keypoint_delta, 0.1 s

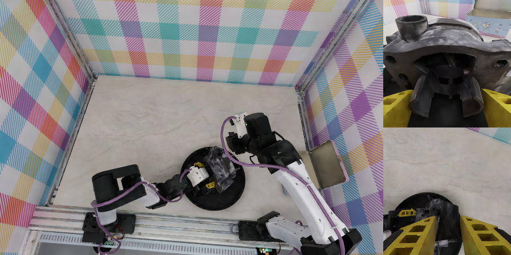R 162 734 364, -29 76 58, 90 1 43, 26. L 76 933 287, 81 32 48, 51 2 -86, 75. Camera 1000, 1 88 48, 100 -1 0

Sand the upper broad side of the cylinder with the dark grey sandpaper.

R500521493502490515493490509 L500500500498500504503500496
